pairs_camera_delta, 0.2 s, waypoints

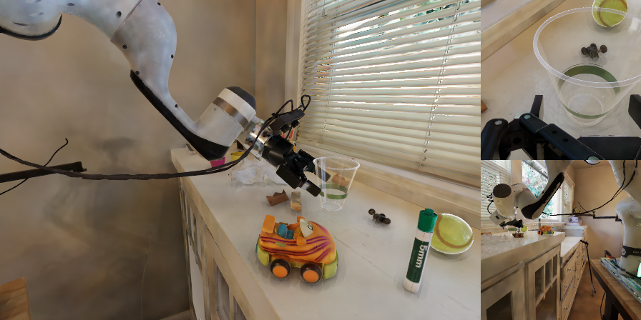R 200 61 558, 75 59 -29, -53 29 -79, 88. Camera 263, -1 -96 -28

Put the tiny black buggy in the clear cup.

position x=-11 y=-7 z=+3 rotation rx=-0.2 ry=+0.0 rz=+0.0 grip=+1
